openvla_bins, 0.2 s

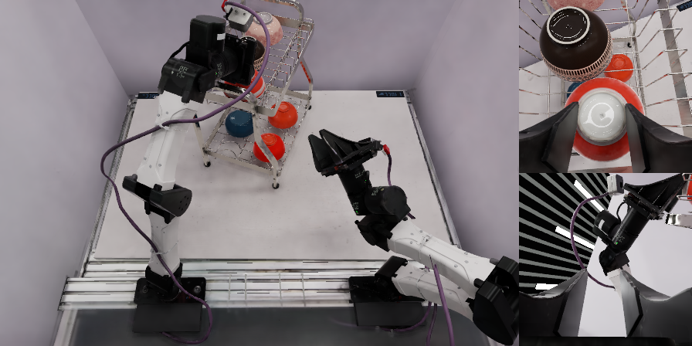R 131 -79 681, -43 -90 -4, -42 16 89, 35. L -43 -268 804, 40 -48 78, 90 37 -24, 50. Camera 969, -3 -51 -86

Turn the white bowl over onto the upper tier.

128 128 128 128 128 128 107 128 128 129 127 128 128 105
